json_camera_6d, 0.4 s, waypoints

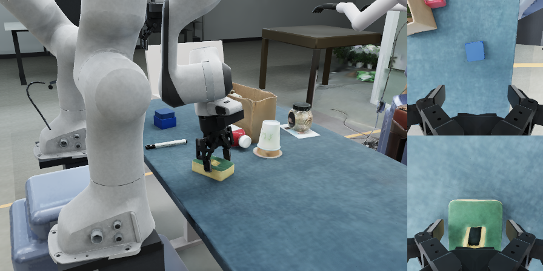R 42 83 1070, 13 95 28, -63 30 -72, 85. L -167 -323 1350, 0 92 39, -89 17 -42, 85. Camera 518, 1 -92 -38
{"right": {"position": [0.042, 0.083, 1.070], "rotation": [0.767, 0.078, -0.637, -0.628, 0.296, -0.720], "gripper": 0.085}, "left": {"position": [-0.167, -0.323, 1.350], "rotation": [0.449, 0.345, -0.824, -0.893, 0.171, -0.416], "gripper": 0.085}}

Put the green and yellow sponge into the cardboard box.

{"right": {"position": [0.041, 0.085, 1.072], "rotation": [0.768, 0.082, -0.636, -0.628, 0.295, -0.720], "gripper": 0.085}, "left": {"position": [-0.167, -0.323, 1.350], "rotation": [0.450, 0.344, -0.824, -0.893, 0.171, -0.417], "gripper": 0.085}}
